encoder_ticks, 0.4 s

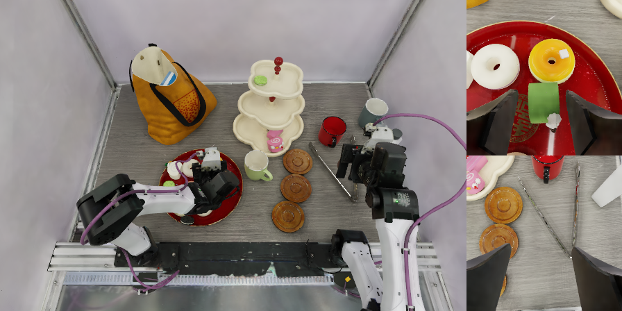R joints -5 37 51 -49 0 0, 213 -320 233, 82 -7 -57, -8 -100 0, 71. L joints -58 87 35 3 -55 -42, 268 109 72, 89 11 -44, 11 -99 -2, 57. Camera -176 13 961, 50 2 -87, 1 -100 -2
1987,2470,2626,1493,2048,2051,71,1385,3039,2446,2078,1426,1568,57

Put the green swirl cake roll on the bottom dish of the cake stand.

1987,2470,2626,1493,2048,2051,72,1385,3125,2401,2216,1422,1561,57
